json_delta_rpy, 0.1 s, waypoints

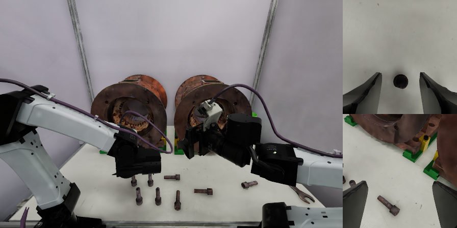R 188 -66 239, 73 68 -6, 68 -73 7, 75. L 185 157 98, 81 31 -50, 36 -93 0, 44. Camera -238 -42 500, 93 8 -37, 9 -100 0

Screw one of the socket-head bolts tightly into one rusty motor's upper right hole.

{"right": {"position": {"x": 0.0, "y": 0.1, "z": 0.8}, "rotation": {"roll": -0.4, "pitch": 0.0, "yaw": -0.1}}, "left": {"position": {"x": -48.0, "y": -24.5, "z": 0.0}, "rotation": {"roll": 0.1, "pitch": 0.3, "yaw": -13.4}, "grip": 0.50}}
